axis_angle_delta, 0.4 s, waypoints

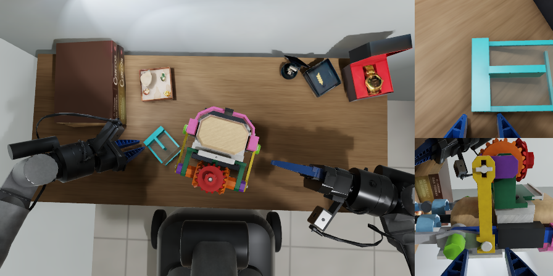R 278 -127 236, 27 96 0, 0 0 100, 31. L 318 236 33, 27 -64 -72, -67 -66 34, 24. Camera 292 5 858, 6 4 -100, 1 -100 -4

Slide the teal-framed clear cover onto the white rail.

right position: 0.0 0.0 0.0; gripper: 3.2
left position: 0.6 -1.3 -1.4; rotation: 0.13 -0.77 -0.63 0.1
